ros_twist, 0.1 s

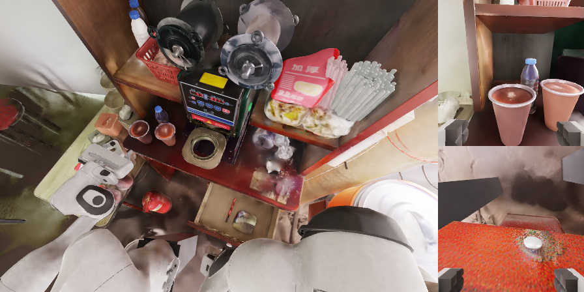R 45 10 137, 36 -29 -89, 25 95 -20, 78. L 399 529 307, 92 -31 -24, -32 -95 0, 77. Camera 138 82 991, 42 4 -91, 11 -99 0

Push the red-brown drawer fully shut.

right_twist: {linear: {x: 0.042, y: -0.010, z: -0.014}, angular: {x: 0.00, y: 0.00, z: 0.00}}
right_gripper: {position: 0.078}
left_twist: {linear: {x: 0.000, y: 0.000, z: 0.000}, angular: {x: 0.00, y: 0.00, z: 0.00}}
left_gripper: {position: 0.078}
